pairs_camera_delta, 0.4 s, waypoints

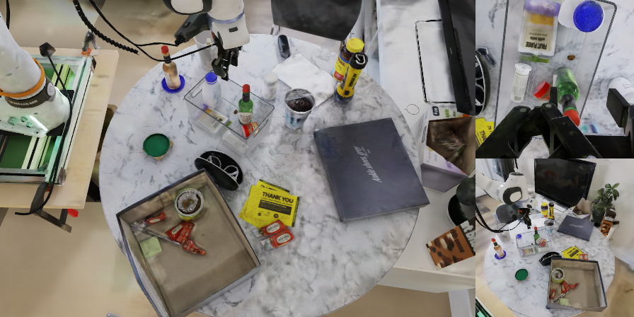R -24 -257 966, 2 44 90, 45 -81 38, 55. Camera 974, 0 -45 -89

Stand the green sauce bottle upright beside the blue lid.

position x=+50 y=+32 z=-5 rotation rx=-0.7 ry=-0.9 rz=+0.2 grip=-1
